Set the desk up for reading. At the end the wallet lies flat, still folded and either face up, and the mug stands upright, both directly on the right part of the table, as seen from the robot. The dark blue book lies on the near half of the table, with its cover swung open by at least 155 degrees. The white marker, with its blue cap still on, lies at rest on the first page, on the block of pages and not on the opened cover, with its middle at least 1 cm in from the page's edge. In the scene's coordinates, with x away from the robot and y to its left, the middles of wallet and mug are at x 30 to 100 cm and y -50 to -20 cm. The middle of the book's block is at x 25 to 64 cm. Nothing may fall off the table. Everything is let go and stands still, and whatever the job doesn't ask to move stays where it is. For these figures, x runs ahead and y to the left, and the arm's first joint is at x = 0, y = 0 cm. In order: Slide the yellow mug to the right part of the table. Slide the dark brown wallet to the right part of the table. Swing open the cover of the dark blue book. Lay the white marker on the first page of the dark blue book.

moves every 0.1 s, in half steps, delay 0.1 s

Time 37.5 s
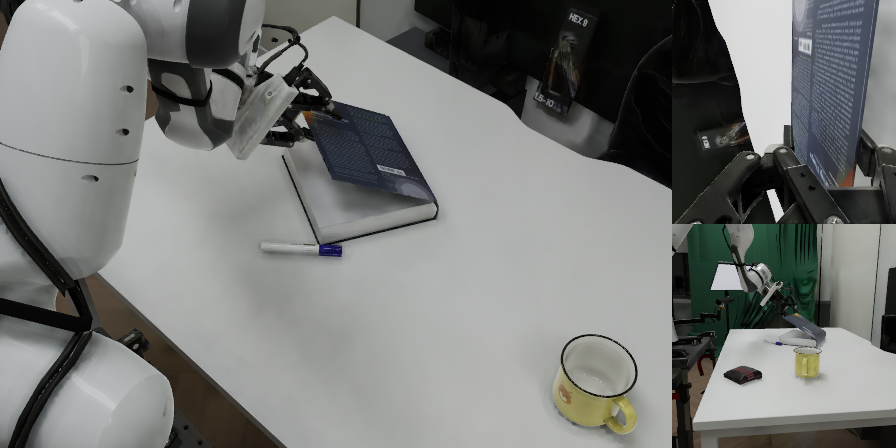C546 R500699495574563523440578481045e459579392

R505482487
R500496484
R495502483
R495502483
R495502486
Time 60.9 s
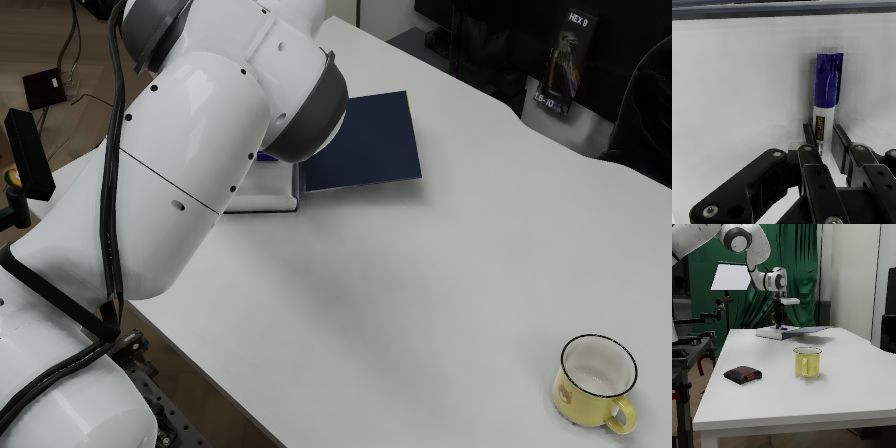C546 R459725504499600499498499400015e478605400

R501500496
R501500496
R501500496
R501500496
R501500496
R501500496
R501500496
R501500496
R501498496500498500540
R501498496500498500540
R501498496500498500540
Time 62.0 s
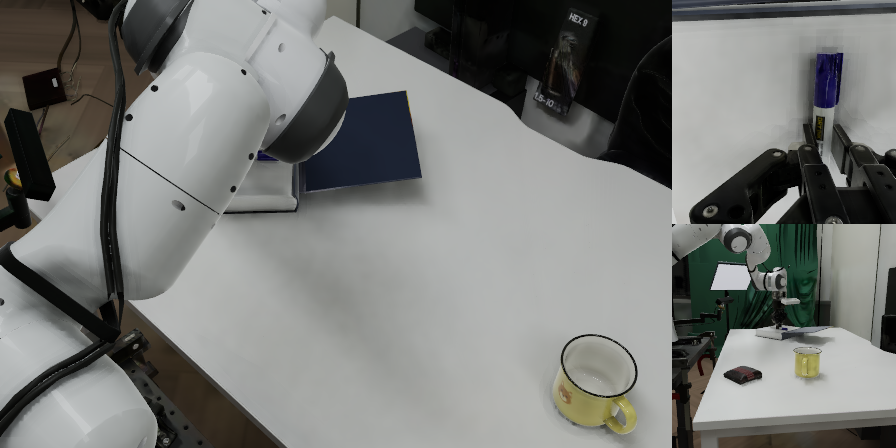C546 R459725505500600499498499400026e478605400

R498496496500500500540
R497478498500500500540
R497462498500500500533
R498426499500500500521
R501392496500500500508
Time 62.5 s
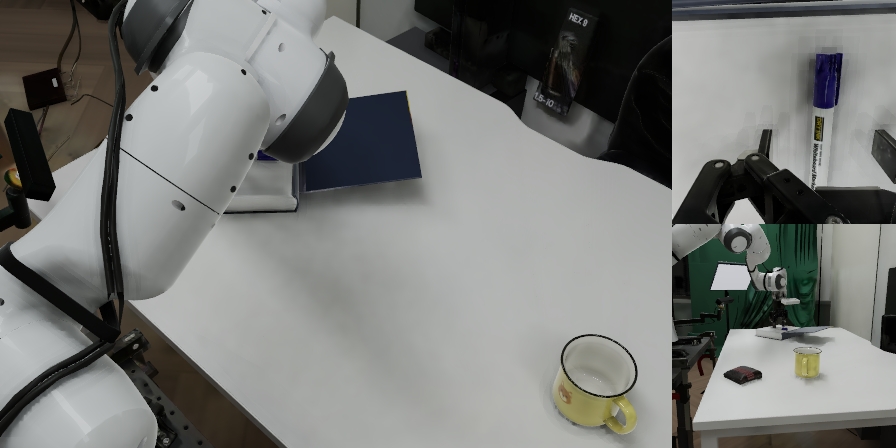C546 R459724505499600500498500400084e478603399

R505364491
R504350485
R500366477
R497390475
R495430474495498503500
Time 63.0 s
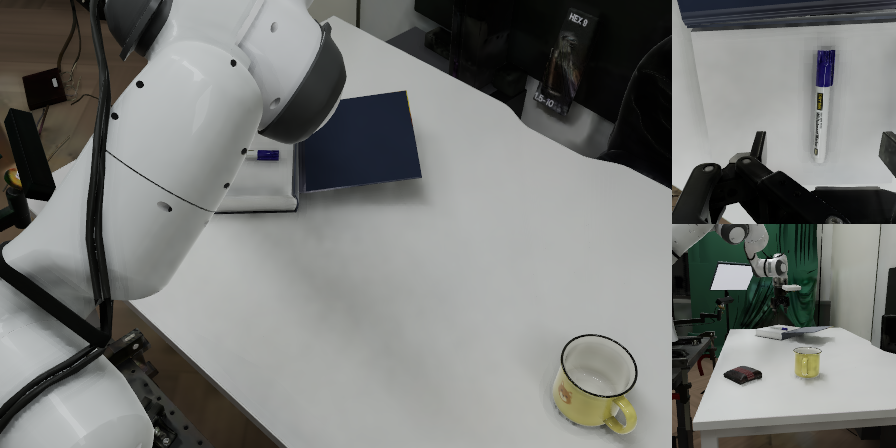C546 R460702507501600502497502400084e477596396

R493462474495498503500
R493482477495498506500
R492488478495498506500
R492486481495498506500
R492484484496498505500
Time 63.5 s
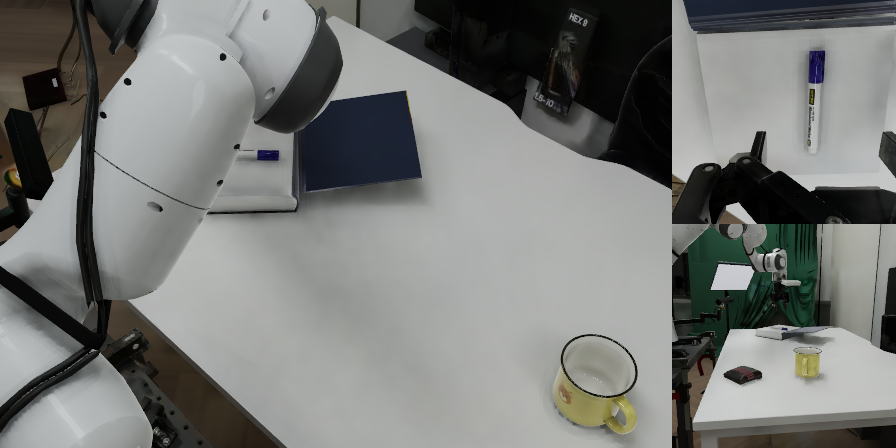C546 R460699506501600501497501400084e476592394

R495484486
R497484488
R499488492
R499494494
hold
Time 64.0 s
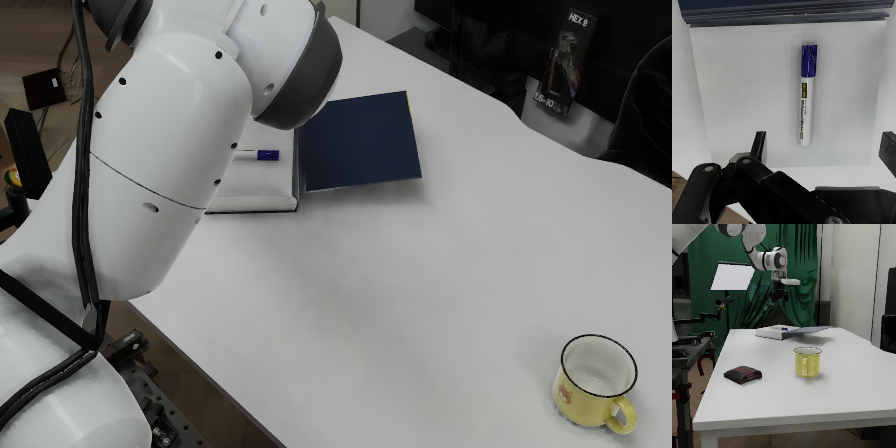C546 R459697504500600499498499400084e476590393

hold
R502504501
R502504504
R502502504
R499502504
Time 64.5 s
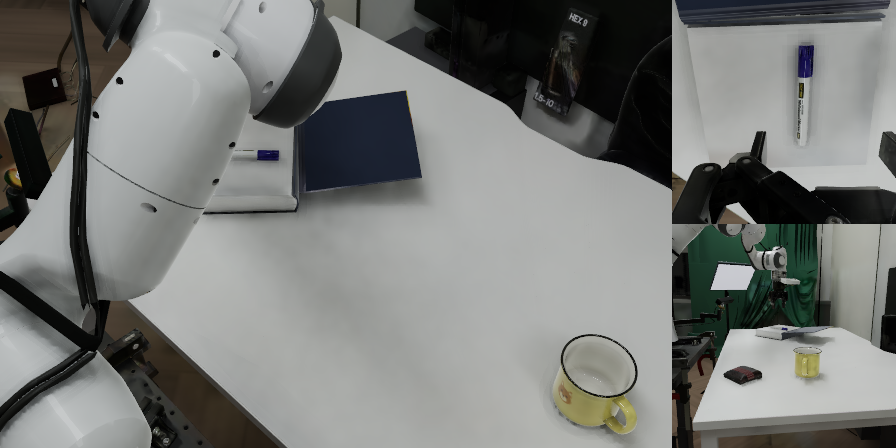C546 R459697504500600499498499400084e476590393

R499502504
R499502504
R499502504
R499502504
R499502504
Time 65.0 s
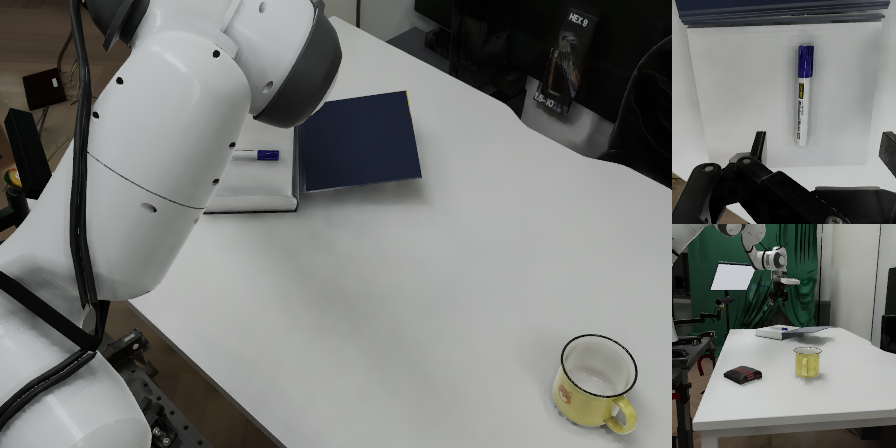C546 R459697504500600499498499400084e476590393

R499502504
R499502504
R499502504
R499502504
R499502504
